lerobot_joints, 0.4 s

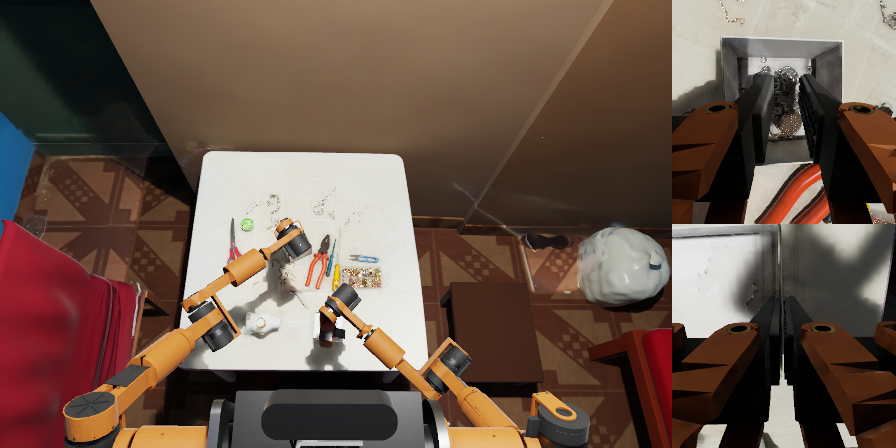R joints 127 -103 -138 -61 19 96 144, 302 5 42, 0 0 -100, -100 9 0, 2. L joints -127 -103 145 -42 -9 64 -78, 638 124 78, 31 0 -95, 42 -90 13, 17. Camera 29 6 1496, 42 -2 -91, 0 -100 2
{"right_j1.pos": 127.5, "right_j2.pos": -103.5, "right_j3.pos": -137.8, "right_j4.pos": -60.9, "right_j5.pos": 19.3, "right_j6.pos": 95.9, "right_j7.pos": 143.6, "right_grip.pos": 2, "left_j1.pos": -126.5, "left_j2.pos": -103.2, "left_j3.pos": 145.5, "left_j4.pos": -42.1, "left_j5.pos": -8.6, "left_j6.pos": 63.8, "left_j7.pos": -78.5, "left_grip.pos": 23}

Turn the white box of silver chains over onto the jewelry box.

{"right_j1.pos": 126.1, "right_j2.pos": -99.1, "right_j3.pos": -133.2, "right_j4.pos": -75.4, "right_j5.pos": 21.5, "right_j6.pos": 100.3, "right_j7.pos": 145.6, "right_grip.pos": 0, "left_j1.pos": -115.6, "left_j2.pos": -89.6, "left_j3.pos": 149.7, "left_j4.pos": -75.3, "left_j5.pos": -1.9, "left_j6.pos": 70.0, "left_j7.pos": -81.8, "left_grip.pos": 26}
